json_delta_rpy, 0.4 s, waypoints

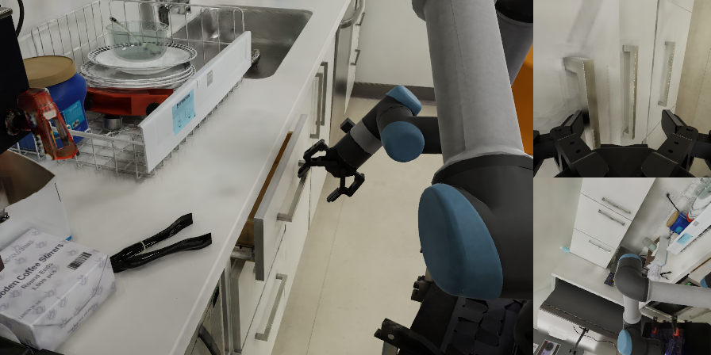R 540 -407 -140, 55 30 -77, -75 -22 -62, 85. Camera 111 563 556, 42 -73 -54, -87 -50 0

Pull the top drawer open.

{"arm": {"position": {"x": -29.9, "y": -7.7, "z": -2.0}, "rotation": {"roll": 0.1, "pitch": 0.3, "yaw": -0.1}}}
